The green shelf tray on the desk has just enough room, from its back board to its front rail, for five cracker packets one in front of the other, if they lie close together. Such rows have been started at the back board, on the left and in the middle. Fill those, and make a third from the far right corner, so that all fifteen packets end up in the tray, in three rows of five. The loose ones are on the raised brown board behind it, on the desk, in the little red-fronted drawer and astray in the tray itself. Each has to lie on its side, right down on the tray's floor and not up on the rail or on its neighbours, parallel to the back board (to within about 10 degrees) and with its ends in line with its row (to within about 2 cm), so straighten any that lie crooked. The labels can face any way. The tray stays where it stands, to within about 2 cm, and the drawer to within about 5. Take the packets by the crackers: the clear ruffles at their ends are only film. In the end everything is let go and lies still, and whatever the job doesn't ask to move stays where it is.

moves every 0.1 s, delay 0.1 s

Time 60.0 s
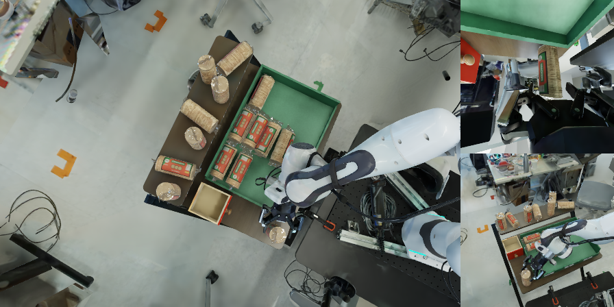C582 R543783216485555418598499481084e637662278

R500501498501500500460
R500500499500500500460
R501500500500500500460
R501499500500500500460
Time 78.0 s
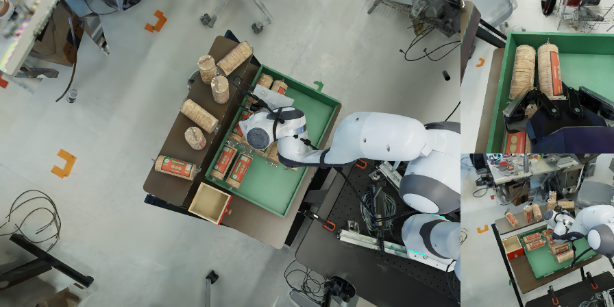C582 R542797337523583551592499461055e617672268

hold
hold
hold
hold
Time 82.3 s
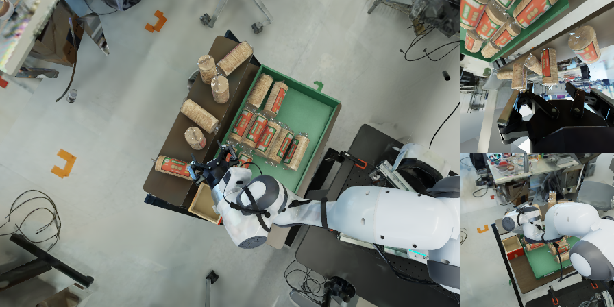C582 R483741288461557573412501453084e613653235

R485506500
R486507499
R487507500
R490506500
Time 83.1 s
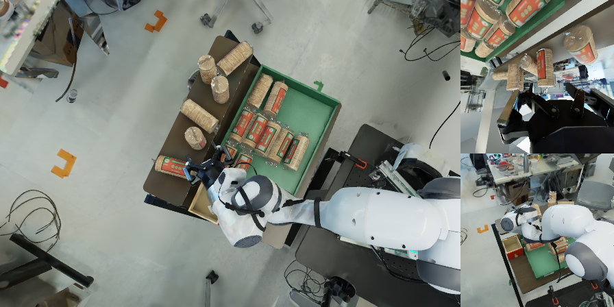C582 R479743288460556572413500451084e610656234

R503498500
R503499499
R503499499
R503499499
R503499499
R503499499
R503499499
R503499499
R503499499
R503499499
R503500499
R503500499
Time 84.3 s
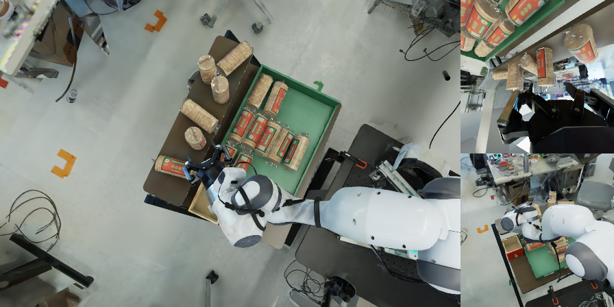C582 R479743288459556572413500451084e610656234

R502500500
hold
hold
hold
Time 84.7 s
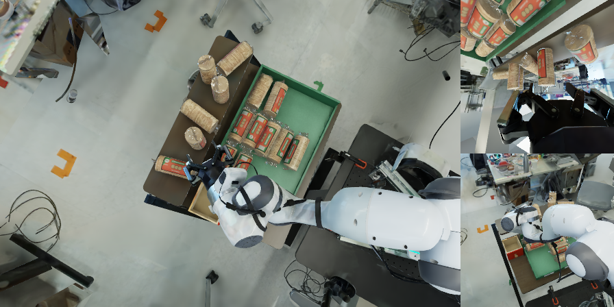C582 R479742288460556572413500451084e611656235

hold
R496507508
R492514516
R487521525
R481528532
R477527531
R475525528
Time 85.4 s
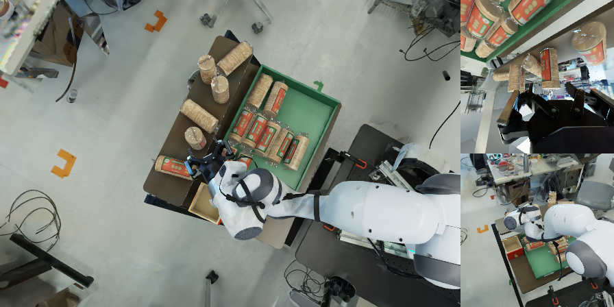C582 R480746293461557572413501452084e610658237

R477517518
R480511511
R483506506
R486503504
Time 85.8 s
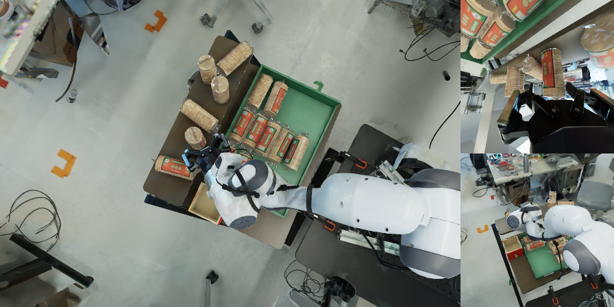C582 R477751298461557572413501451084e607663239

R488503503
R489504503
R490504503501500501460
R492503502501500501460
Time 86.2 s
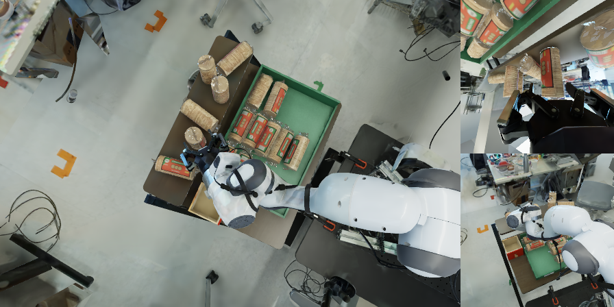C582 R475751299460557572413501451082e606665239

R494501502501500501460
R497499501500500501460
R499498500500500500460
R501498500500500500460
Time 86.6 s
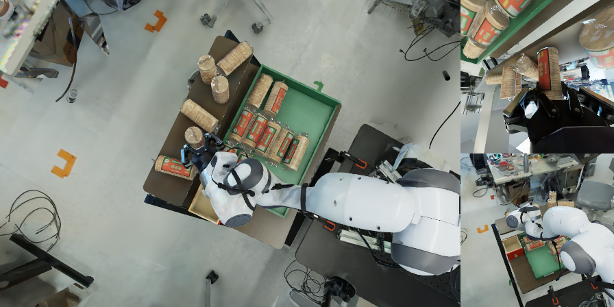C582 R473752299459556572413500451055e605667240

R502488500500500500460
R502478499500501500460
R508465497496501501490
R516455493492502502490
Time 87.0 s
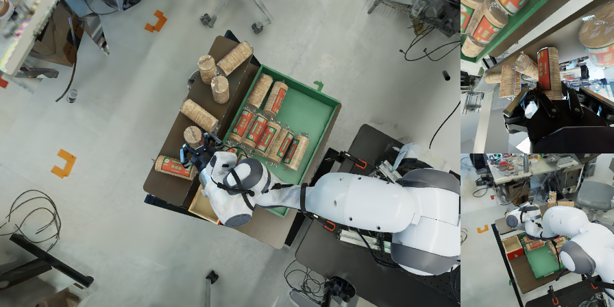C582 R472750299459556572413500451055e605666240

R534462486482505504490
R552474480473507505490
R568493474465509505490
R577506470460510505490
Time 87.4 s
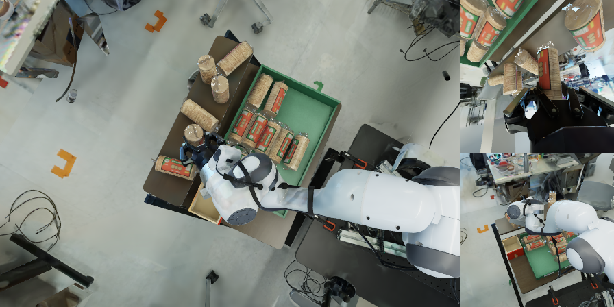C582 R476741297459564564411487456055e610659241

R579519467458512505490
R578527465458513504490
R575535464459514502490
R571540463459514501490
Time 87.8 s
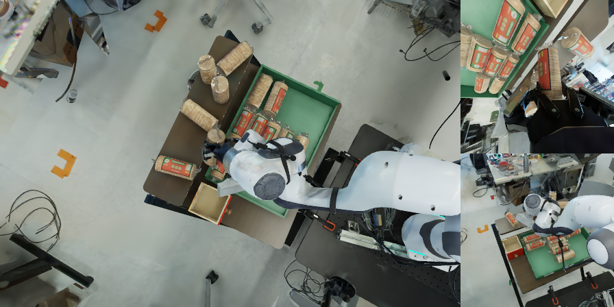C582 R492747293460583538408467477055e622649247

R568542463460514499490
R565542464460515499490
R563540465461515497490
R559540465461516496490
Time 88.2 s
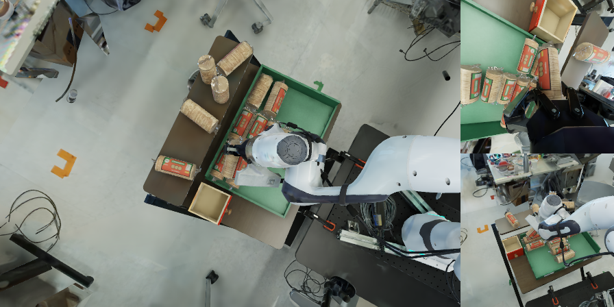C582 R507759287464593511407463503055e630646254

R556542464461515494490
R553543463460515492490
R548541463462513491490
R542538464464512491490
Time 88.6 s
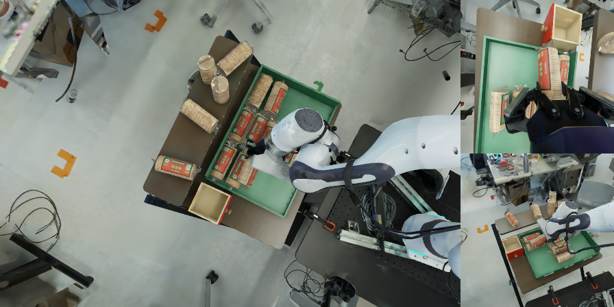C582 R525774281468592478409477535055e638650267

R529539469470509492490
R517539473475506493490
R503533479483503496490
R496529484488501497490
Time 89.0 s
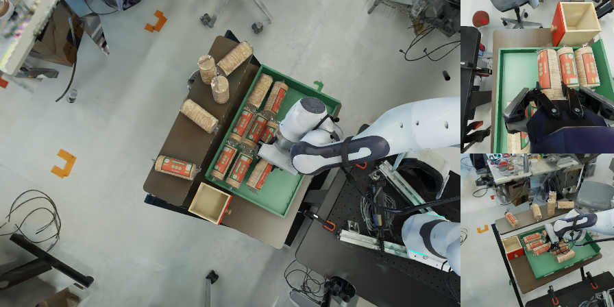C582 R533787277470586458413493548055e641658277

R498527486492500497490
R500526487494499497490
R501528487495499497490
R499524487496499497490
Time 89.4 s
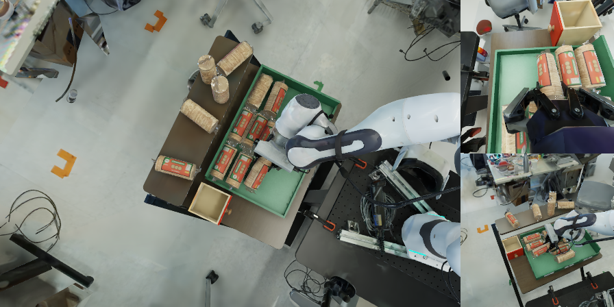C582 R532792278470584454413497550055e639664280

R494515487497498498490
R490507488498498498490
R489501490
R489499491
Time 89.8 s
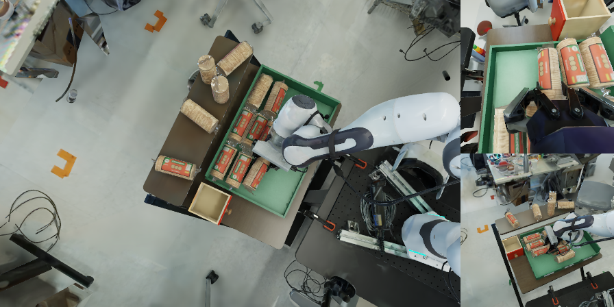C582 R531797278471583453413498550055e637668282

R493497491498499498490
R497497491498499498490
R500496491497499498490
R500496491497499498490
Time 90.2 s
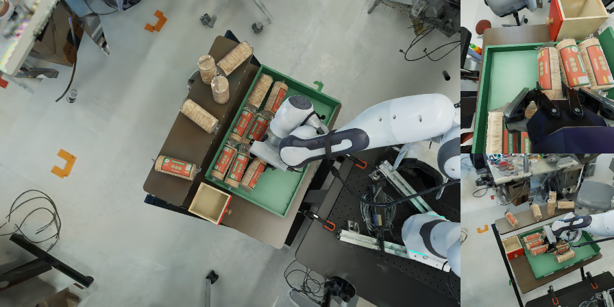C582 R528798278471583453413497549054e635670281

R500496491497499498490
R500496491498499498490
R500496491498499498490
R500496492
R501496494
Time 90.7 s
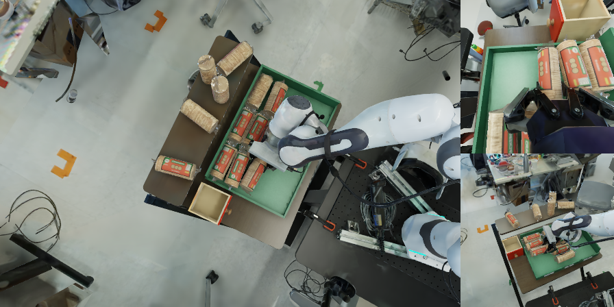C582 R528798277472583452413498549054e635670281

R501496497
R502497499
R502497500
R502497500
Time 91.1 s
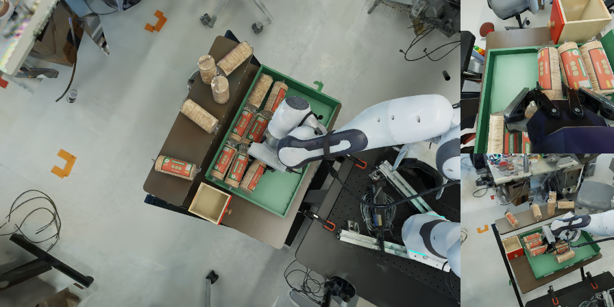C582 R528797276473583451413500549054e634670281

R502497500
R502497500
R502498500
R503498500
R503498500
R503499500
R503499500
R503500499
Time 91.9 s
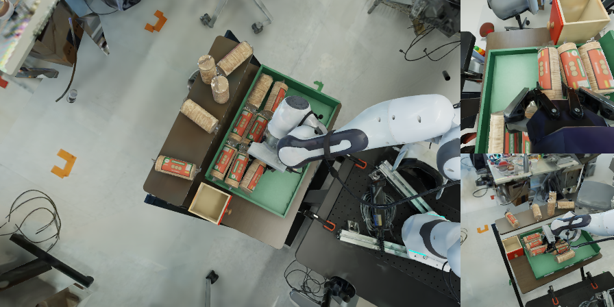C582 R528797276473583451413500549054e634670281

R502500499
R502500498
hold
hold
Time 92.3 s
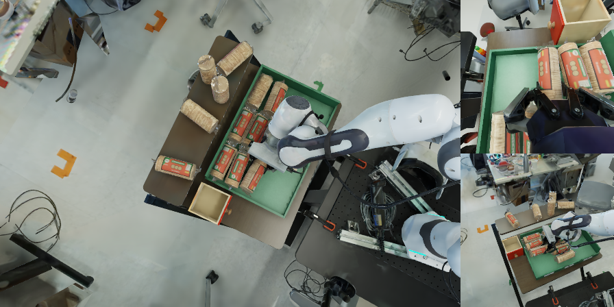C582 R528797276473583451413500549054e635669281

hold
hold
hold
hold
R500501500500500500514
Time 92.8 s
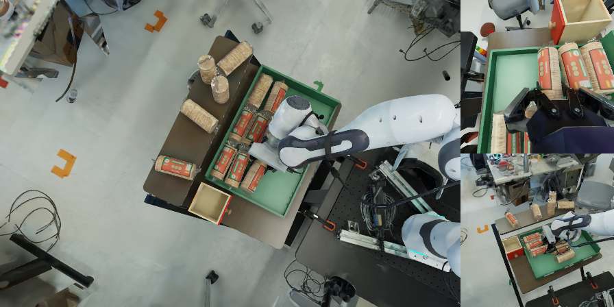C582 R529796275473583451413500548054e635669281

R501501499500500500508
R501491499500500500508
R501482500
R499464505505499501500
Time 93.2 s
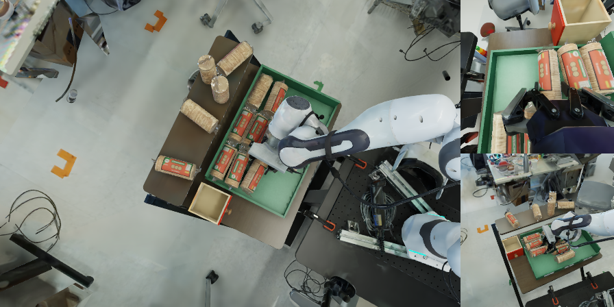C582 R528795275473583451413500548062e635668280

R497449510509498501500
R491445522520495501521
R486447532530492501521
R482455539538489500519
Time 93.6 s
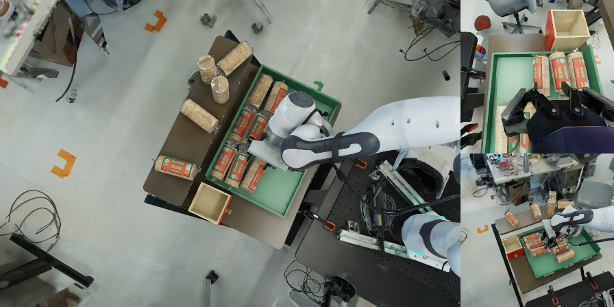C582 R526785279471585457412494547065e637661277

R477463543542488500510
R474467545543488499500
R472468547543487499500
R471467549542487498500
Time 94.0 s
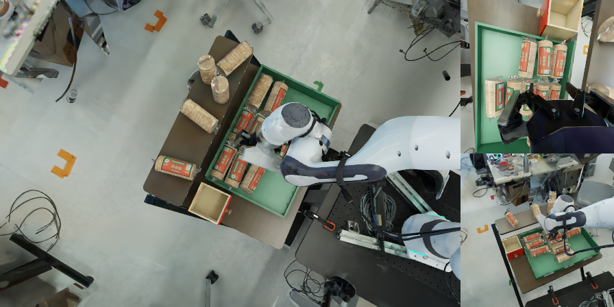C582 R520771290474596489407478530084e633650263

R468466551542487497500
R467466551542487495500
R464467550542487493500
R463468548541487491500
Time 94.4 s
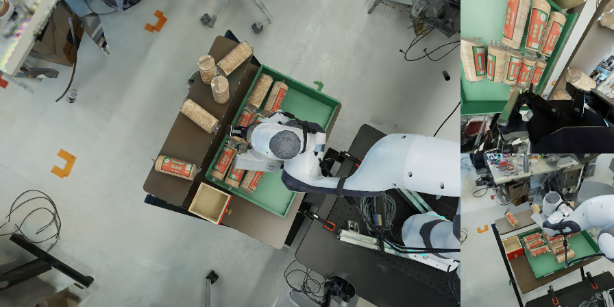C582 R514760304476593528404473507084e627647252

R463470548540488489500
R463475545537490488500
R463480542535491488500
R466487534529493490500
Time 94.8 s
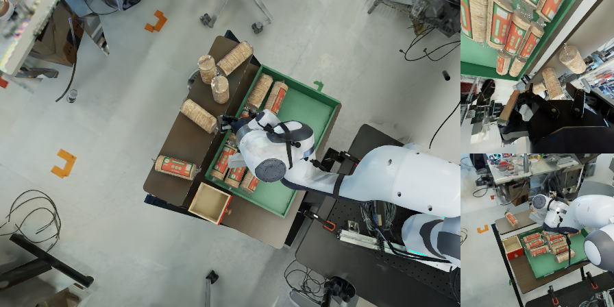C582 R506747319478575562402484485084e620649244

R468491528525494491500
R472495521519495492500
R475497516516496493500
R479501510511496495500
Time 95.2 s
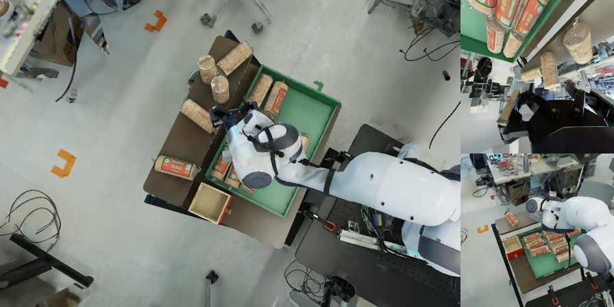C582 R501742327480562576402495479084e615654241

R483504505508497496500
R485506502506497497500
R487506501505498498500
R487507500504498498500
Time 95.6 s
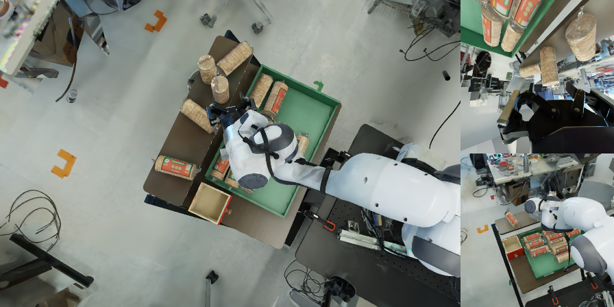C582 R500741329480558579403497478084e613656241

R487507499504498498500
R489507499503498498500
R492506499502499498500
R495503501
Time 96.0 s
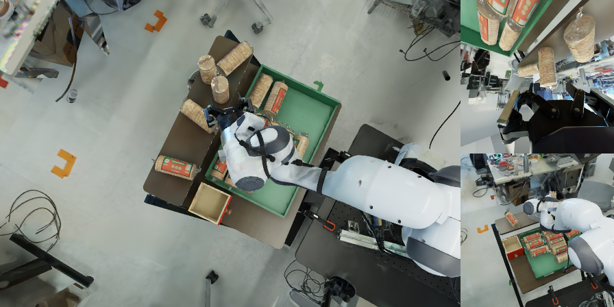C582 R498742329480557580403499476084e611657241

R498500502
R501498502
R502498501
R503499500
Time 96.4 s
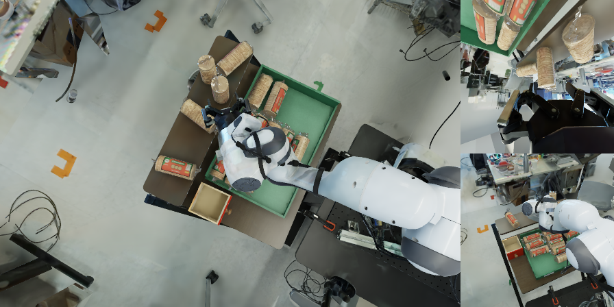C582 R496743329480555581403500476084e610659240

R503500498
R502500498
R502500498
R502500498
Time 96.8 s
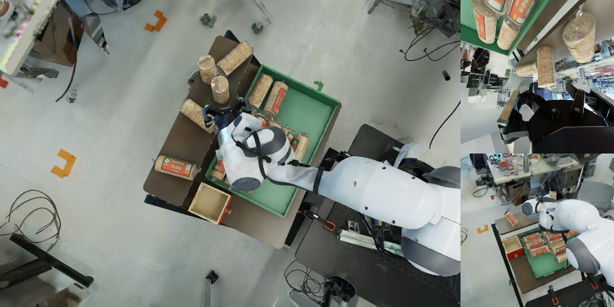C582 R496743329480555581403500476084e610659240

R502500498
R502500498
R503500498
R502500498
R503500498
R503500498
R503501498
R502501499
R502501499
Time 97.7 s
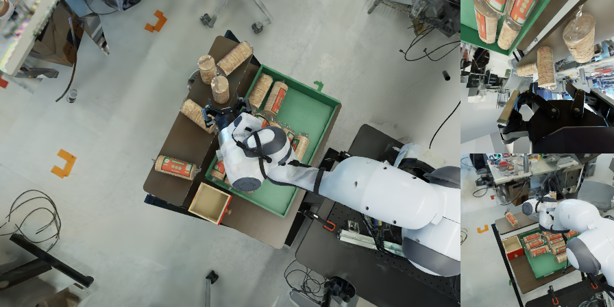C582 R496742329480556581403500476084e610659240

hold
hold
hold
hold
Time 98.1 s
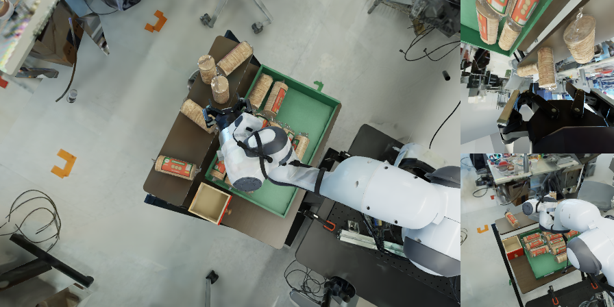C582 R497743329480556580403500476084e610659241

hold
R498507509
R496514518
R494522527
R489528534
R484528533
R480525530501498502500
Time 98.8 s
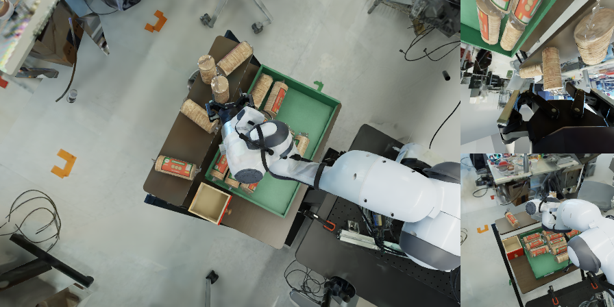C582 R499747335482557580403501478084e610661243

R479517520501498502500
R480511512502498502500
R482506506502498502500
R485504504501498501500
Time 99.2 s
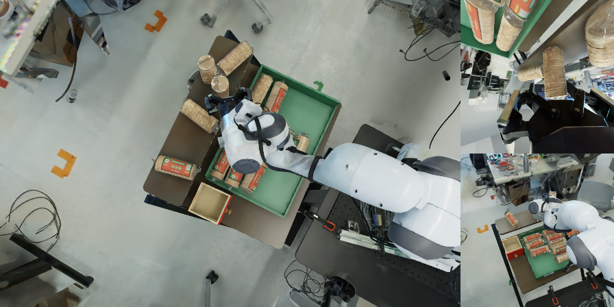C582 R498751340482557580403501478084e608666246

R487504504
R487504504
R489504504501498501460
R491504504501498501460
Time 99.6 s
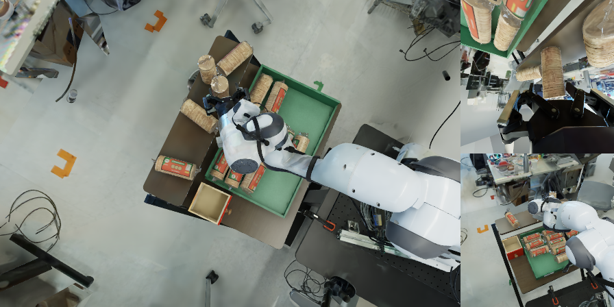C582 R496751340481557580403501477082e607668247

R495502503501499501460
R498499503501499501460
R499497502501500500460
R501497501501500500460
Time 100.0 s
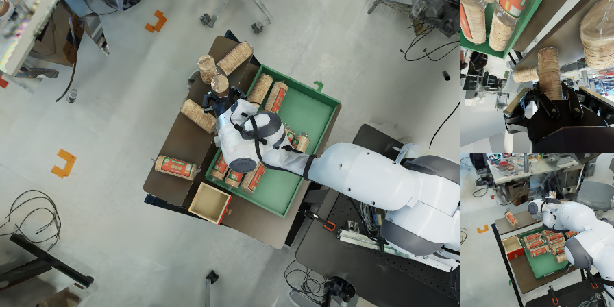C582 R494753341480557580403500476055e606670247

R501487500501500500460
R501477499501500500460
R506464493498501501490
R511454486494501502490
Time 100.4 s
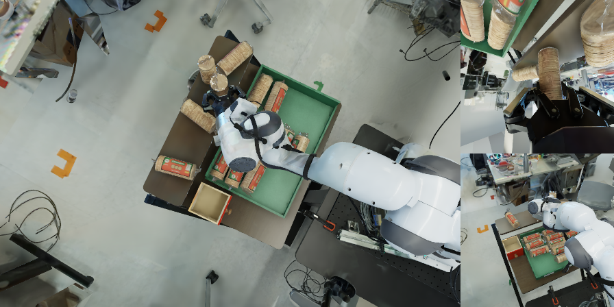C582 R493751342479556580403500475054e606669247

R525461469485503505490
R539473452477504507490
R552491436469506508490
R561503425465507508490
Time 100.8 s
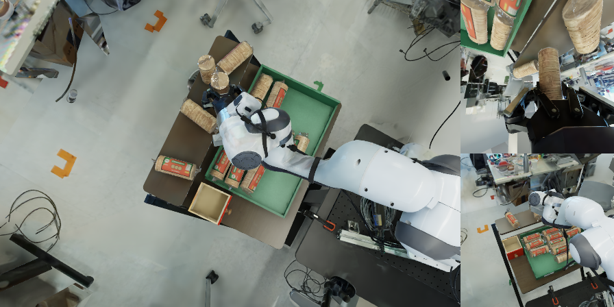C582 R495741337477564573403490479054e611661247

R565514420463507508490
R566520417462508508490
R566529418462508507490
R565534421463509506490
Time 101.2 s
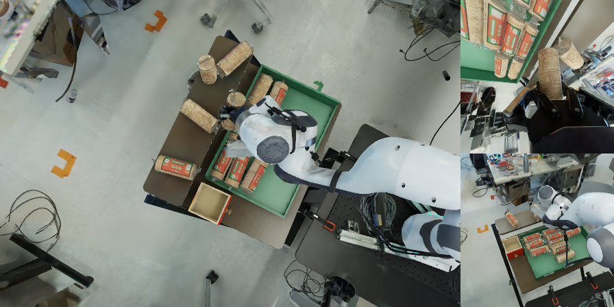C582 R506745322475582551403476492054e622649247

R563538423463509504490
R560540425464510503490
R558540426464510502490
R556539427465511502490
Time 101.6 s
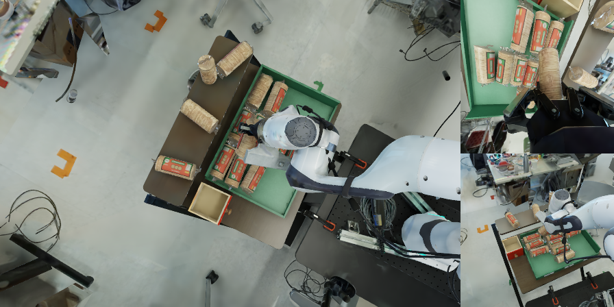C582 R521759301473595514405471515054e632642250

R555539428465511500490
R555539429465510499490
R553538430466509497490
R550538430466508496490
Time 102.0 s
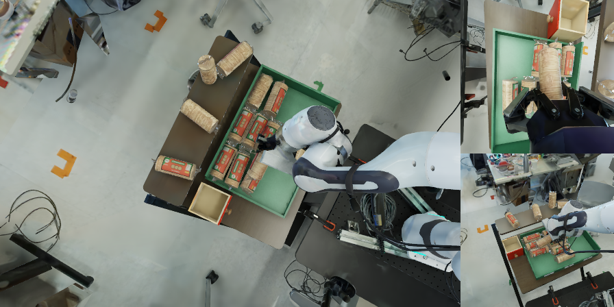C582 R534771284471594483409478536054e637642255

R541541437469507495490
R533543443471506495490
R519542458479503496490
R507540469485501497490
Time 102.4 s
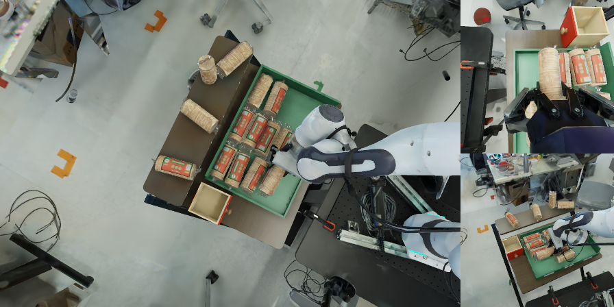C582 R546784272471587460413493548054e639645263

R498530478490500498490
R493522485494500499490
R493514489496499499490
R495510490497499498490
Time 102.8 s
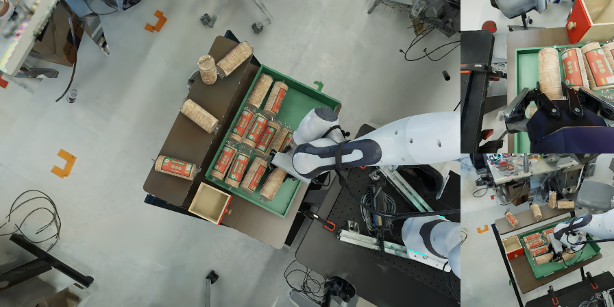C582 R546794268471583453413498550054e637653270

R495506492498499498490
R495504493499498498490
R493502495499498498490
R492501496499498497490
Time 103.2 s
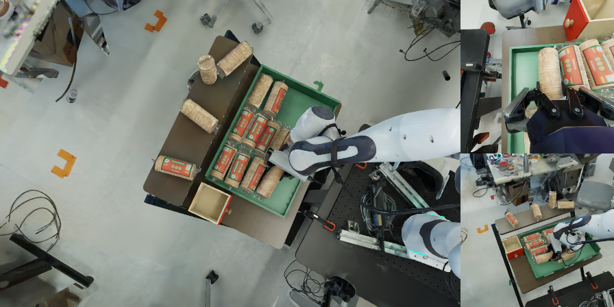C582 R543797270470583453414497551054e635656272

R493500495499497497490
R495500494498497496490
R499499490498497496490
R501499489498498496490
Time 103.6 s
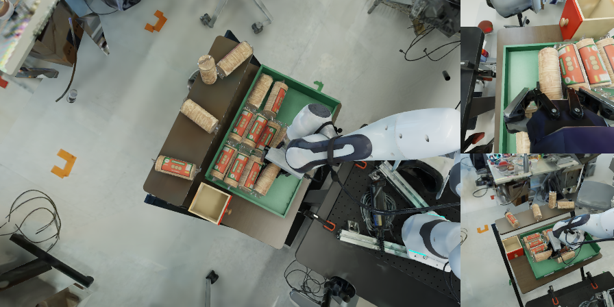C582 R540797272469583454414496551054e634658272

R501499489498498496490
R501499489498498496490
R501499489498498496490
R502499489498498496490
R501499489498498497490
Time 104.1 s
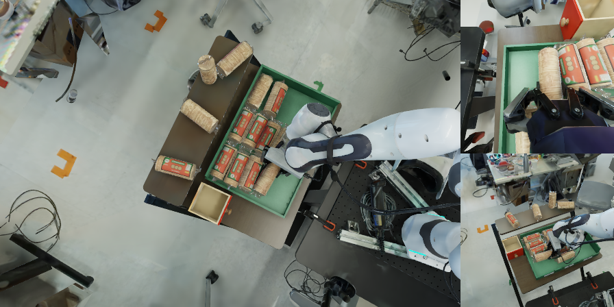C582 R540797272470583453413497550054e633658272

R501498490498499497490
R502499493
R504499497
R505500500
